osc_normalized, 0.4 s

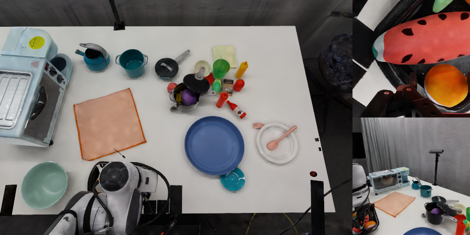R 368 -21 41, 0 0 -100, 78 63 -1, 61. Camera 345 -165 882, 32 0 -95, 0 -100 0

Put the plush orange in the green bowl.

[-0.002, 0.001, 0.004, 0.000, 0.000, 0.000, -0.35]
